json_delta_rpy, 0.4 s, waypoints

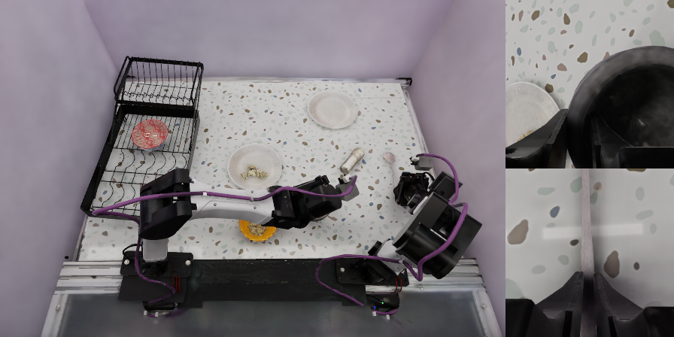R 262 -426 20, 79 1 -62, 0 -100 -2, 10. L 199 -122 137, 72 -43 -54, -69 -50 -52, 17. Camera -195 32 942, 49 1 -87, 4 -100 1

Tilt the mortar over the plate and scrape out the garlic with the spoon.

{"right": {"position": {"x": 1.6, "y": -2.8, "z": -0.7}, "rotation": {"roll": -1.0, "pitch": -0.2, "yaw": 0.4}, "grip": 0.00}, "left": {"position": {"x": 33.9, "y": 43.7, "z": -53.3}, "rotation": {"roll": -3.7, "pitch": 16.5, "yaw": 3.3}, "grip": 0.00}}
